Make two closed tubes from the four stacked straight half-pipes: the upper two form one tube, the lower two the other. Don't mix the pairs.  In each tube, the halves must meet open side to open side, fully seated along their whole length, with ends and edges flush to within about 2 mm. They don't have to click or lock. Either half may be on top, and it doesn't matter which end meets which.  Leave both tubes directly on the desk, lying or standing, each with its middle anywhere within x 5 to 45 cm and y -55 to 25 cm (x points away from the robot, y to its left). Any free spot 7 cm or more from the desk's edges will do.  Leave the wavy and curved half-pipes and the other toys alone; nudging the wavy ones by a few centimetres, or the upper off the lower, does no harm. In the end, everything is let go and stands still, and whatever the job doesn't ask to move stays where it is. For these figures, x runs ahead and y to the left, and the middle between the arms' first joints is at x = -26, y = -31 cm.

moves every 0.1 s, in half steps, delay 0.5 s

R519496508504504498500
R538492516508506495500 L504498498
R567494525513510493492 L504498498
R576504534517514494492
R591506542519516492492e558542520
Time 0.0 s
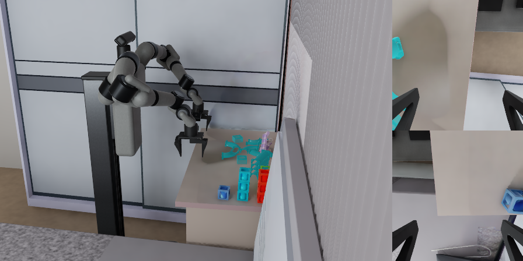C520 R497676643502600499599498489089e438590594 L504678733497600500401497510089e459591793

R598508550521516492500e563546525
R608504551521516490494
R614498552521516488500
R601512556523516491494
R599518556523516491500
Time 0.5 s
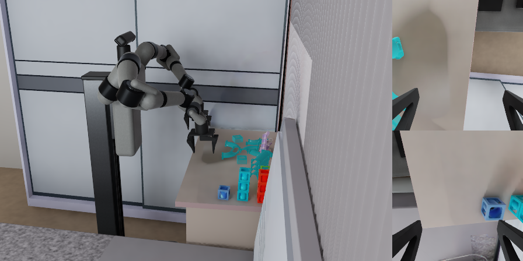C520 R512673647509599508598493480080e445595596 L504678733497600500401497510089e459591793

R601518556523514491494
R605514557523514489500
R605518557521512490494
R603524555517510492500
R582532550512508495500
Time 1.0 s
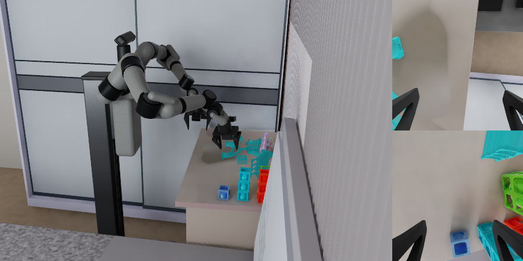C520 R541673658521595523592489463070e460608604 L504678733497600500401497510089e459591793

R563534545508504497500
R536538534
R517536524
R506530515
R505526508
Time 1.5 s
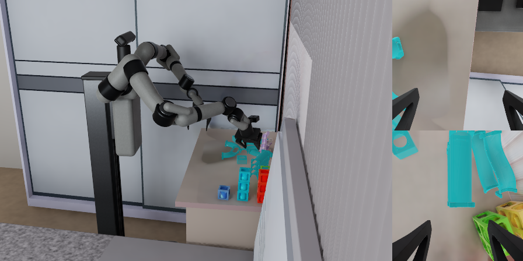C520 R569678670533587536585489449060e473620620 L504678733497600500401497510089e459591793

R503514506
R500506502
hold
R500504500
R500504500
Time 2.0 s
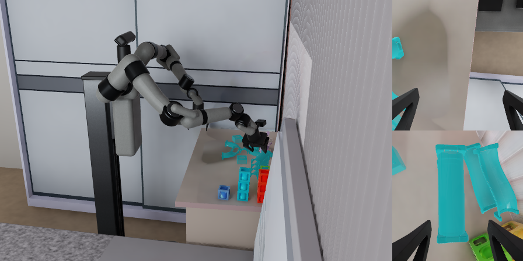C520 R575685675533587538585490448060e478623630 L504678733497600500401497510089e459591793

R500504500
hold
hold
hold
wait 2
R503508512
